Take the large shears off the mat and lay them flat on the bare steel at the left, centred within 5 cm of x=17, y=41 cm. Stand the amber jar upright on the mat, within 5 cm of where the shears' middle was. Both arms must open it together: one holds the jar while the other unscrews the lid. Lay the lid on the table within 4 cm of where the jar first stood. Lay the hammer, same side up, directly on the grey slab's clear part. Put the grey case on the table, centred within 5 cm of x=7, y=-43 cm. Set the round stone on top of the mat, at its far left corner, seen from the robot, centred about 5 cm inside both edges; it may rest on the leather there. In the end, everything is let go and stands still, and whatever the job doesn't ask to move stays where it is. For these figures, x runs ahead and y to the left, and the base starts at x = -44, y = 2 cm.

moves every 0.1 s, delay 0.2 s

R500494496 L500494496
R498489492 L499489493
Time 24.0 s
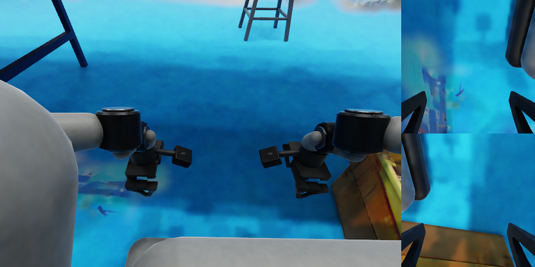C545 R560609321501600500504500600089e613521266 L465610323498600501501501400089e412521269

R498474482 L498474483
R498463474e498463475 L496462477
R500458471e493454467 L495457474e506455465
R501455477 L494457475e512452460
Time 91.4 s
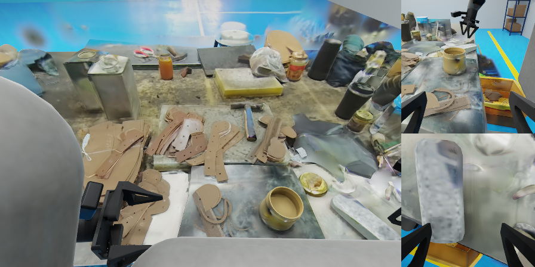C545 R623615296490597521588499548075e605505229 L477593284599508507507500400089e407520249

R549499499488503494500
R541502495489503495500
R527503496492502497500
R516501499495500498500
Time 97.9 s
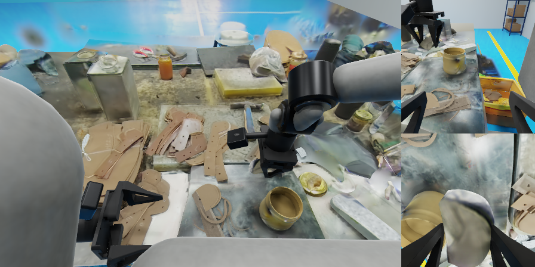C545 R532603321501600502509498600048e587509281 L477593284599508507507500400089e407520249

R433512510499485501490
R435520510499485500490
R448533506499488501490
R462543501499490501490
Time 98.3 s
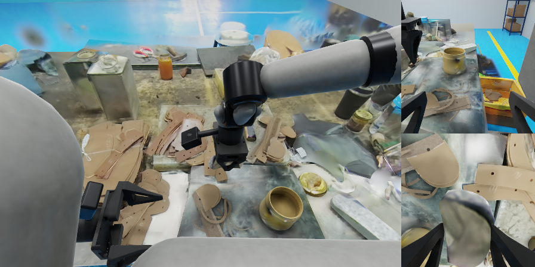C545 R507607328501600502489498599048e571517295 L477593284599508507507500400089e407520249

R482541498498495501490
R490529499
R494518501
R496515502
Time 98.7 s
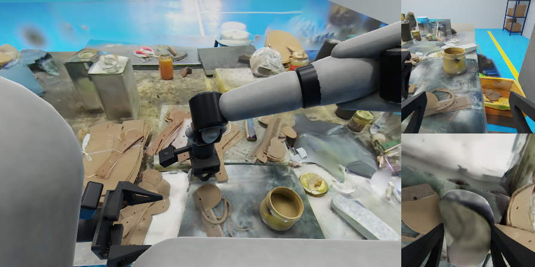C545 R498621327501600499481501598048e561526301 L477593284599508507507500400089e407520249

R496509499500500501518
R496503500501500501518
R497500501501500501516
R497500500
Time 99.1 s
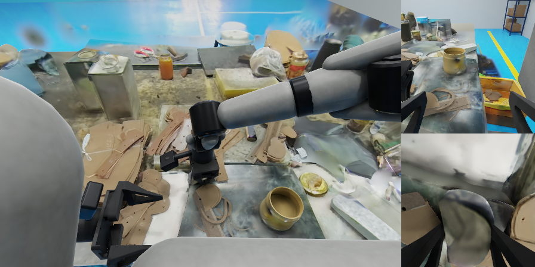C545 R497625328501600500481500598061e560529302 L477593284599508507507500400089e407520249

R497500500
R497501500
R497501499
hold
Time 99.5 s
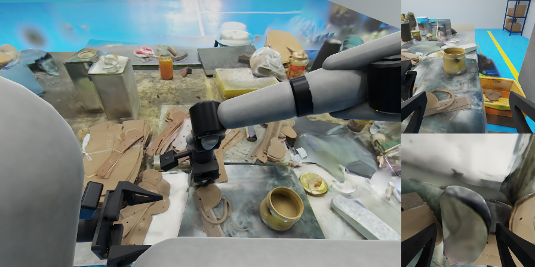C545 R497625328500600501481499598064e560529302 L477593284599508507507500400089e407520249

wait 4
R500493500
R500488500
R503475497
R507464492
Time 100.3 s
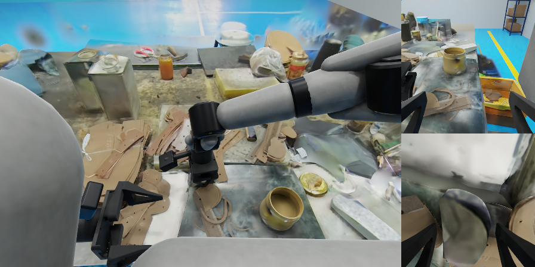C545 R496624329500600502480498598064e561527301 L477593284599508507507500400089e407520249

R516460487500500499526
R521461483500501499526
R524462480499501499515
R524462481
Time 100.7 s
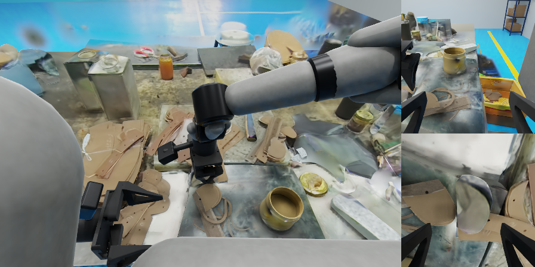C545 R500610323499600501480499598088e566518298 L477593284599508507507500400089e407520249

R524465481
R522468480
R517476486
R511483491
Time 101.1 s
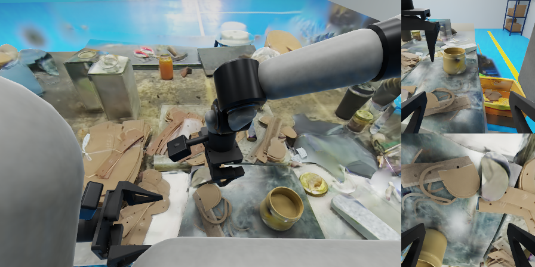C545 R508597315499600501480499598089e574508291 L477593284599508507507500400089e407520249

R506492495e507497495
R502496496e504501499
R501499498
R502499497
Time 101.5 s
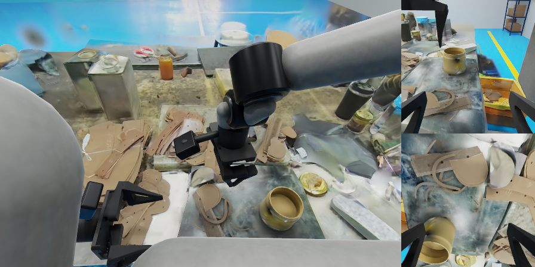C545 R510593313500600501481499598089e578505287 L477593284599508507507500400089e407520249

R502498498
R502499498
hold
hold
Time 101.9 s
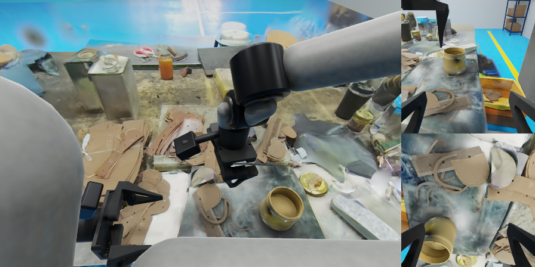C545 R511593312500600501481499598089e578505287 L477593284599508507507500400089e407520249

hold
hold
hold
hold
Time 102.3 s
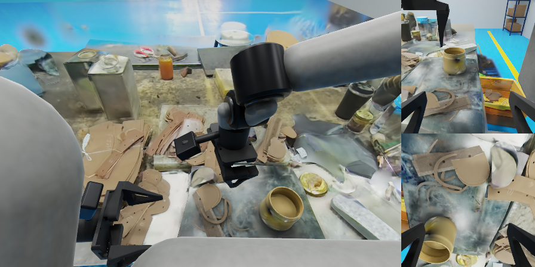C545 R511593312500600501481499598089e578505287 L477593284599508507507500400089e407520249

hold
hold
hold
hold
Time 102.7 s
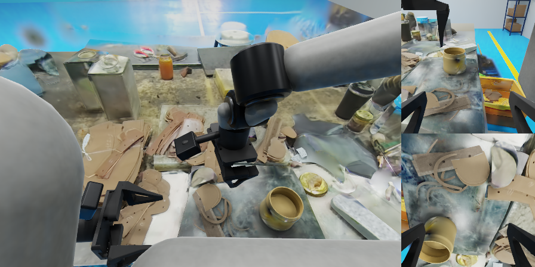C545 R511593312500600501481499598089e578505287 L477593284599508507507500400089e407520249

hold
hold
hold
hold
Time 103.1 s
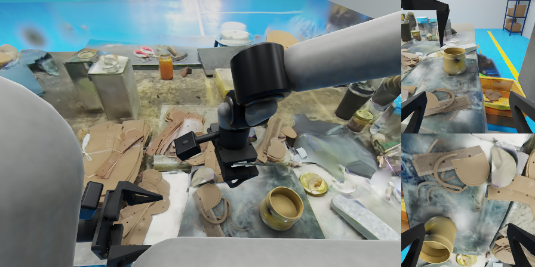C545 R511593312500600501481499598089e578505287 L477593284599508507507500400089e407520249

hold
hold
hold
hold
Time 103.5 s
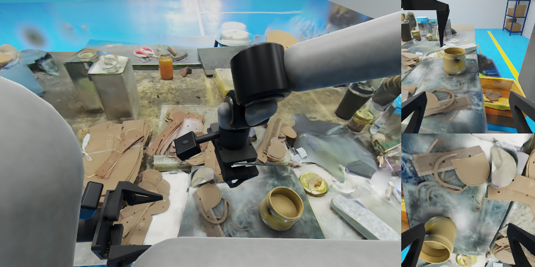C545 R511593312500600501481499598089e578505287 L477593284599508507507500400089e407520249

done
